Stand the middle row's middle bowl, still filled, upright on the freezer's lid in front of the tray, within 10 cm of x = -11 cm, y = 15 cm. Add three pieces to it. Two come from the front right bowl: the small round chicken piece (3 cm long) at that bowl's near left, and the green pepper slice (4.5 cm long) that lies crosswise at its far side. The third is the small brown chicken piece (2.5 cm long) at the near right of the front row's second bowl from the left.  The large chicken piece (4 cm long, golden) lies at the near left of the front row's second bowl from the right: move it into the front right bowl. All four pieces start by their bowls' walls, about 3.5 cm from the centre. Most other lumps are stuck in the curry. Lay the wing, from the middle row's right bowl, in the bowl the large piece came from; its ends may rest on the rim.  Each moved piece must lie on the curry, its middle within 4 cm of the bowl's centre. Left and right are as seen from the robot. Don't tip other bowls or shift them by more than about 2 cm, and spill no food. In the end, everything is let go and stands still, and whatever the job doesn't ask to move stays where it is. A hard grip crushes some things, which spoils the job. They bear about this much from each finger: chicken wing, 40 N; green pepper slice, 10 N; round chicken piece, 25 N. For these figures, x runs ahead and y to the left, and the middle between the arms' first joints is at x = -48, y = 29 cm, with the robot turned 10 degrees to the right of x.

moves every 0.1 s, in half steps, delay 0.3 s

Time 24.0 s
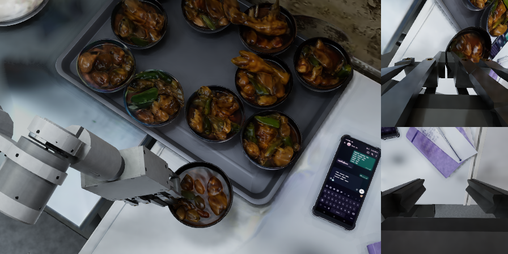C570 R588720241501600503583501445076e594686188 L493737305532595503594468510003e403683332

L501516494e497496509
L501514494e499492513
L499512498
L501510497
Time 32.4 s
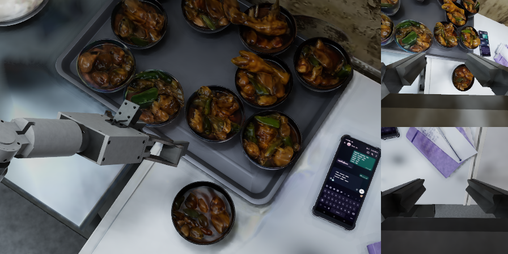C570 R588720241501600503583501445076e594686188 L491728329550581529579471447072e393668354

L496502522522522497500
L496500527519516497500
L496504527512510497500
L498504526509510499500
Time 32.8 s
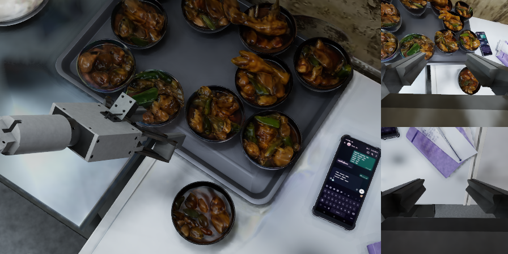C570 R588720241501600503583501445076e594686188 L490727334556576533571477433072e388668357

L497504521507506500500
L497508517e480518499
L498514516e478524496
L497516514
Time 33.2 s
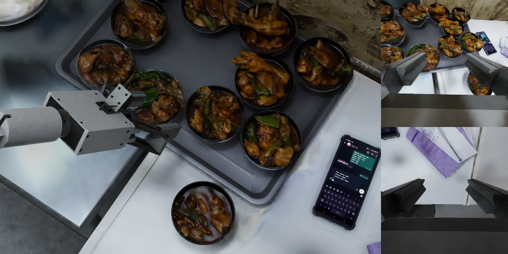C570 R588720241501600503583501445076e594686188 L489728339559573535566481427072e383669360

L499514513
L499512513
L498512511
L498510508
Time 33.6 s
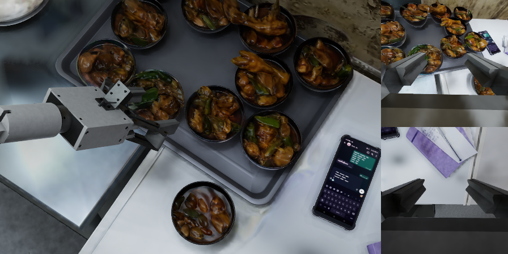C570 R588720241501600503583501445076e594686188 L489731342559573535565482427072e380671360

L498508508
L498508508e486512497
L500506507e488514496
L499508503
